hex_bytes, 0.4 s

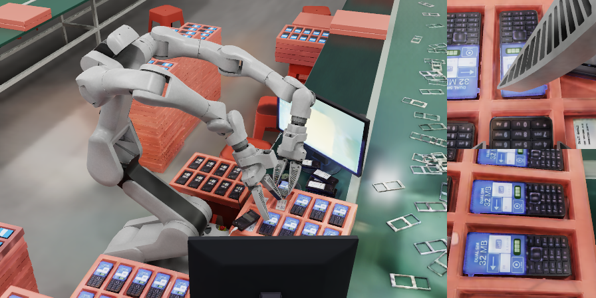R 170 1116 1274, 45 85 -29, -41 -9 -91, 118. L 216 1123 1386, -21 87 -44, -90 0 43, 44. Camera 1266, 0 56 83, 100 0 0

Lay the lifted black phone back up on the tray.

8008007F58137FB8060217EA8167F680880D80BB12
